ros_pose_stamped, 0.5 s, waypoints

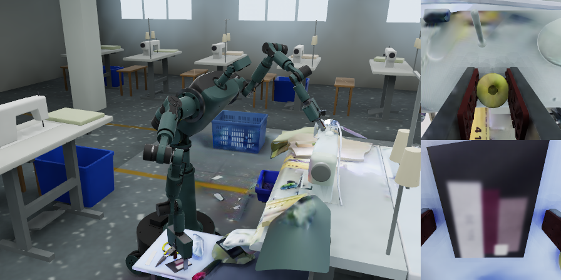R 392 -539 -245, 0 0 -100, -89 45 0, 81. L 802 132 240, 56 9 -82, 16 -99 0, 18. Base. Head 5 60. Camera 1149 -1645 806, -45 82 -34, 88 48 0
right_pose: {position: {x: 0.3923, y: -0.5389, z: -0.2454}, orientation: {x: -0.524, y: 0.852, z: 0.000, w: 0.000}}
right_gripper: {position: 0.0805}
left_pose: {position: {x: 0.8019, y: 0.1317, z: 0.2401}, orientation: {x: -0.951, y: -0.075, z: -0.299, w: 0.023}}
left_gripper: {position: 0.0178}
base: {forward: 0.0000, left: 0.0000, turn_left: 0.000}
head: {pan: 0.089, tilt: 1.048}

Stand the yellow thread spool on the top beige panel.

right_pose: {position: {x: 0.3912, y: -0.5360, z: -0.2353}, orientation: {x: -0.522, y: 0.853, z: 0.001, w: 0.000}}
right_gripper: {position: 0.0806}
left_pose: {position: {x: 0.8003, y: 0.1329, z: 0.2495}, orientation: {x: -0.952, y: -0.072, z: -0.298, w: 0.022}}
left_gripper: {position: 0.0078}
head: {pan: 0.085, tilt: 1.044}
